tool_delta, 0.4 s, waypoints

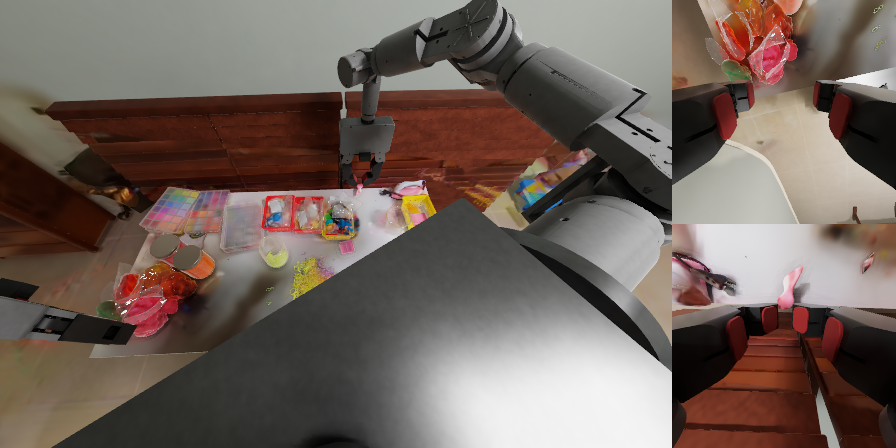R 103 701 642, 0 100 -1, -100 0 -5, 5. L -510 510 55, -1 100 -1, 97 1 -23, 106. Base. Head -32 58. Camera 726, 0 85 52, 100 0 0

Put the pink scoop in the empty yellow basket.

R533500479499500501495 L500500500500500500500 B500500500 E501499
